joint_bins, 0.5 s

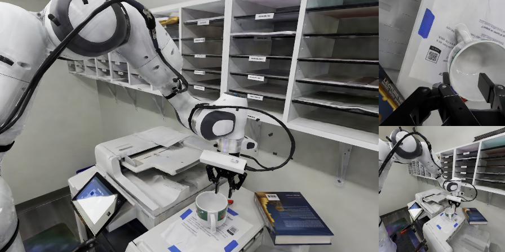R joints 1 28 -13 -113 11 137 -34, 593 -112 151, -4 4 -100, -25 97 5, 44. Camera 14 -469 632, 71 63 -33, 66 -75 -1

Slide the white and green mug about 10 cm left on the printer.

127 133 129 131 128 130 126 127
